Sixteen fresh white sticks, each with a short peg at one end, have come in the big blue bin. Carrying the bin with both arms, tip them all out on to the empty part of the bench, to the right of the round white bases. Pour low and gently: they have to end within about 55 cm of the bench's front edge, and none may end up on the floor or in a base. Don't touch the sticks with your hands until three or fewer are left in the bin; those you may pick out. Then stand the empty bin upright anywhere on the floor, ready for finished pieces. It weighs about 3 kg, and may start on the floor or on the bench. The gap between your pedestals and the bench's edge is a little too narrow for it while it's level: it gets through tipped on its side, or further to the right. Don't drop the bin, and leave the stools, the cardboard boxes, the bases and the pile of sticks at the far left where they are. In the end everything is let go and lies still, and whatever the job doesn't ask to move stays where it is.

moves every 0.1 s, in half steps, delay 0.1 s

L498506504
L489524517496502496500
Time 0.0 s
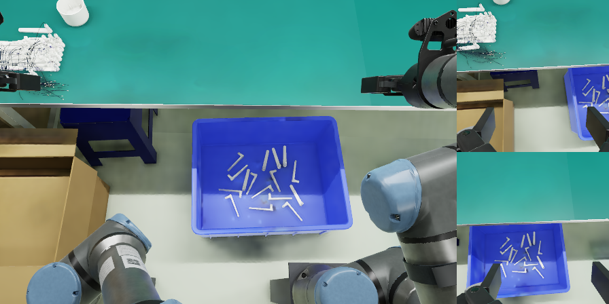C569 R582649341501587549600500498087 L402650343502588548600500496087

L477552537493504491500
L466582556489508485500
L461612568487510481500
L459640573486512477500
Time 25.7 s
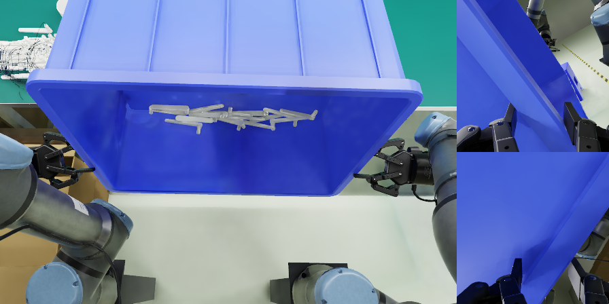C569 R580699319402514511497549413049 L425698321600502509507549413049

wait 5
R501494514 L497494512
R502488524 L499490522
R502484534 L500486532
R502486534502500498490 L500486530
R500486534 L498486532
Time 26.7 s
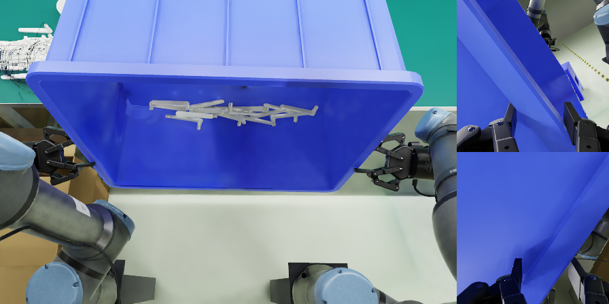C569 R581697323402514511497550413049 L425696326600503509507549413049

R500486534 L500486530502500500490
R502484534 L500484530
R502486534504500500490 L502484530
R502486532 L502486532
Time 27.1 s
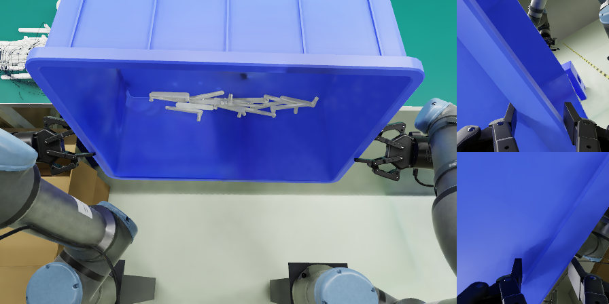C569 R581694329402514511498550414049 L425694331600503509507550414049

R502488534 L502488532
R502488536 L502490532
R500490536 L500490530
R502490536 L500490532
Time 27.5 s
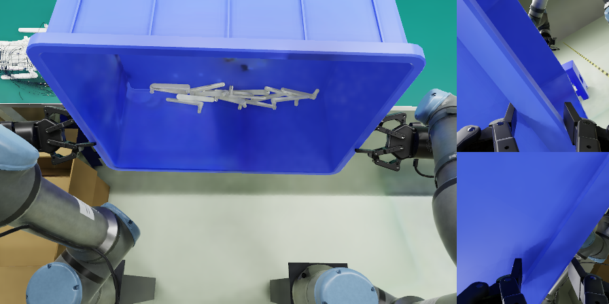C569 R581693334402514511498551414049 L426692336600503509507550414049

R502490536 L502488532502500500490
R502490536 L502488532
R502490534 L502490532
R502492534 L502494532
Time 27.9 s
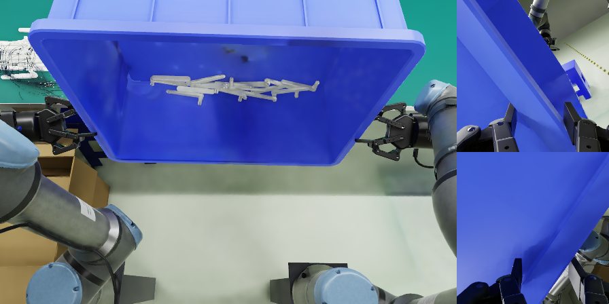C569 R581691340402514511498551414049 L426690343600503509507551414049

R502496536 L502496534
R502498536 L500498534
R502498536 L502498534
R502498536502502500490 L502498534
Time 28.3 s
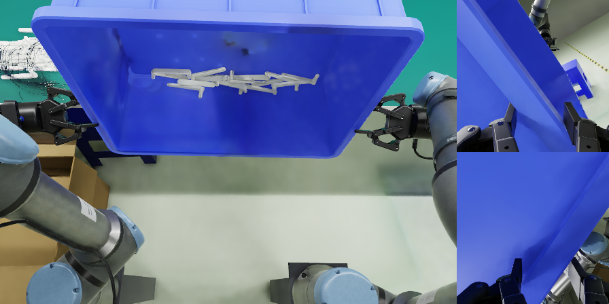C569 R582691346402514511498551414049 L426690348600503509507551414049

R502498536 L502498534
R502498536 L502498534
R501496538 L502498532
R500496526 L500496522502500498490
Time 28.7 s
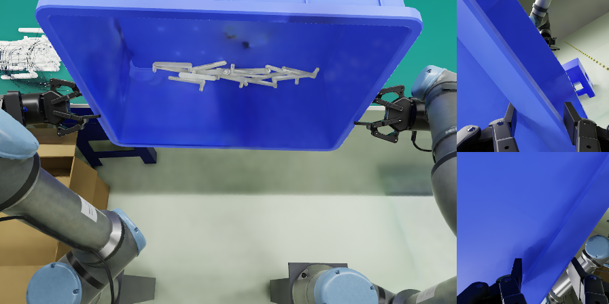C569 R582691352402514512497551414049 L427690355600503509507551414049

R500496526 L500496522
R502498528 L502498526
R503498538 L504498534
R503498538502500500490 L504498534
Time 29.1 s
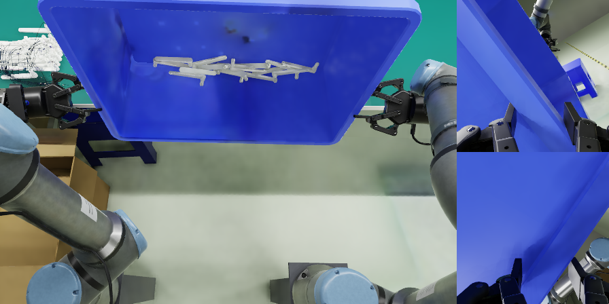C569 R583691357402514512497552414049 L427690359600502509507552415049

R501496538 L502498534
R502496536 L502498534
R502496536 L502498534
R504498536 L504498534
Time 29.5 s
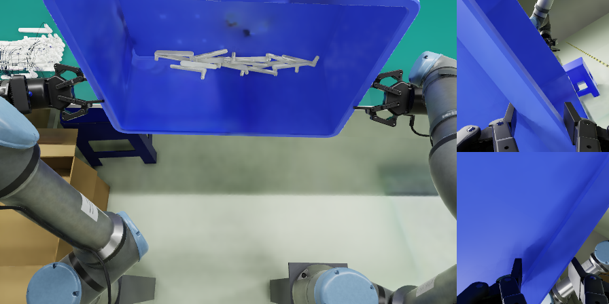C569 R583691363402514512497552415049 L428690365600502509507552415049

R502498526 L502498522
R502498526 L502498522
R502496528 L502498526
R504496536 L504498534
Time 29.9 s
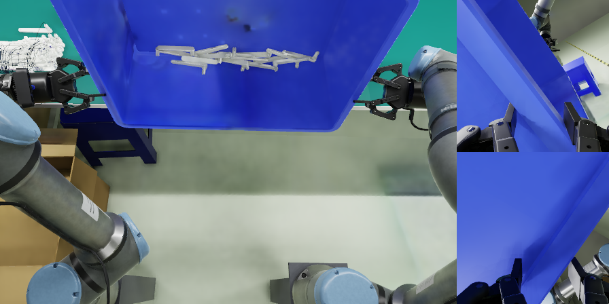C569 R584691367402514512497552415049 L428690370600502509507552415049

R504496536 L504498534
R501498538 L502498534
R501496538 L502498534
R502496536504500498490 L502498534
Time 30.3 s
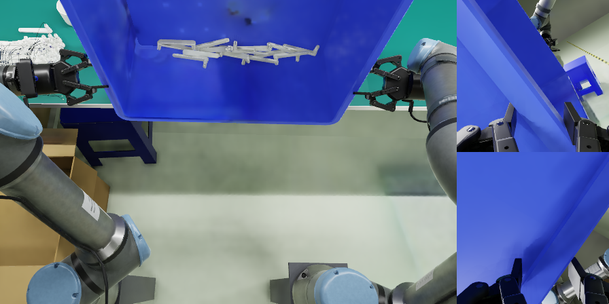C569 R584691373402514512497552414049 L429690376600502509507552415049

R504496536 L504496534
R502498526 L502498522
R502498526 L502496522
R502496528 L502498524
